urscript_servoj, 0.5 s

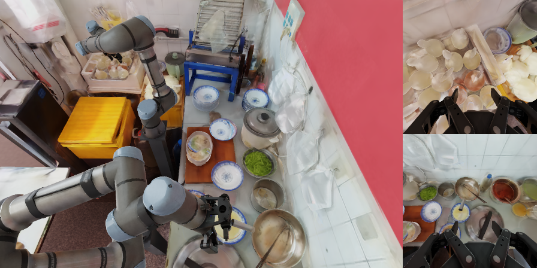R joints -72 -55 -113 -78 80 15, 377 -375 408, 45 -4 -89, -1 -100 4, 87. L joints 51 -104 -99 -63 75 76, -323 828 174, 12 23 -97, 90 -43 1, 84. Camera 321 -504 1091, 0 58 -81, 100 1 0
servoj([-1.2637, -0.9517, -1.9672, -1.3575, 1.4034, 0.2607]) # right
rq_move(1) # right
servoj([0.8932, -1.8187, -1.7321, -1.0998, 1.3167, 1.3181]) # left
rq_move(12) # left

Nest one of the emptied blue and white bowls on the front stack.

servoj([-1.2843, -1.2175, -2.0995, -0.9842, 1.6844, 0.3521]) # right
servoj([0.8926, -1.8187, -1.7321, -1.1003, 1.3167, 1.3170]) # left
